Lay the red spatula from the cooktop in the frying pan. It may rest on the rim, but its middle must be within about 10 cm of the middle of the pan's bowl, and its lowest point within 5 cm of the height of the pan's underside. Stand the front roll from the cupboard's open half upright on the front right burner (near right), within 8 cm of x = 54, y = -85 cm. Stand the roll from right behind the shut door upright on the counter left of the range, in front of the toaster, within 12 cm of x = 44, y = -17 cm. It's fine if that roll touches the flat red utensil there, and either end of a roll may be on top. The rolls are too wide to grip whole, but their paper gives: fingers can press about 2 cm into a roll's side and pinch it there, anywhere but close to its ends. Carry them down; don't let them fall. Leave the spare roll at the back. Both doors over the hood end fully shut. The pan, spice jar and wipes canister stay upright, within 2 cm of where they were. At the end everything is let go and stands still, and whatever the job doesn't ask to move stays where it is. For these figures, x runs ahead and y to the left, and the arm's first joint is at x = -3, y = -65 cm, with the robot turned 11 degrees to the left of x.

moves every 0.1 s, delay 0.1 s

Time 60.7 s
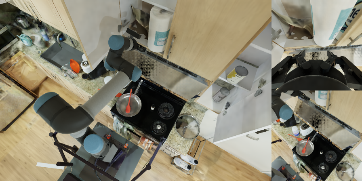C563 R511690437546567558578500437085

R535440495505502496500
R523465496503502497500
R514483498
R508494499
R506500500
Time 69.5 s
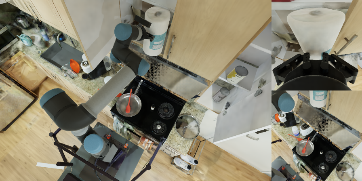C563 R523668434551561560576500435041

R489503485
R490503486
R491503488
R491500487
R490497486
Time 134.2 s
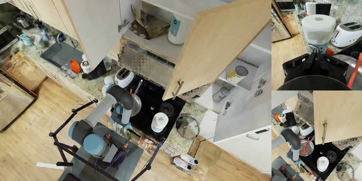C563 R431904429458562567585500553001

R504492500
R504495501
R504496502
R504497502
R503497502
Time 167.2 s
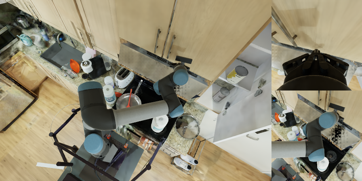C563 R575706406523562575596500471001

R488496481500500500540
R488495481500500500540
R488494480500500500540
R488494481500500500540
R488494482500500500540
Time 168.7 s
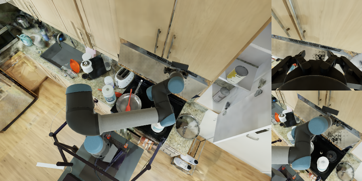C563 R566701393523562575596500470085

R496487494
R498491496
R499494498
R500495499
R500496500
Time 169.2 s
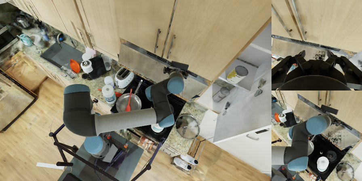C563 R565698391523562575596501470085

R500498500
hold
hold
hold
hold
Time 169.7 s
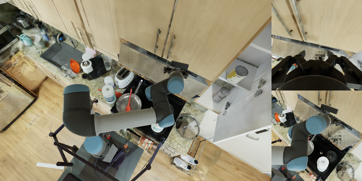C563 R565697390523562575596500471085

hold
hold
hold
hold
hold
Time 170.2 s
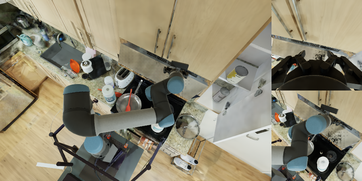C563 R565697391523562575596500471085

hold
hold
hold
hold
hold
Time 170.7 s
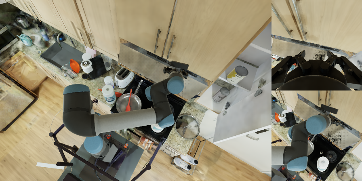C563 R565697390523562575596500471085

done
